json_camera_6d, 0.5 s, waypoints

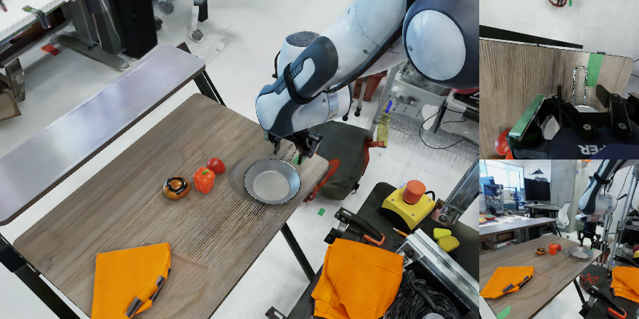R 123 -11 1057, 0 63 77, 87 38 -31, 62. Camera 830, 0 -64 -77
{"arm": {"position": [0.123, -0.011, 1.057], "rotation": [0.486, -0.677, 0.552, 0.874, 0.375, -0.309], "gripper": 0.062}}

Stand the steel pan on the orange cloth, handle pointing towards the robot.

{"arm": {"position": [0.122, -0.012, 1.058], "rotation": [0.484, -0.677, 0.554, 0.875, 0.375, -0.306], "gripper": 0.022}}
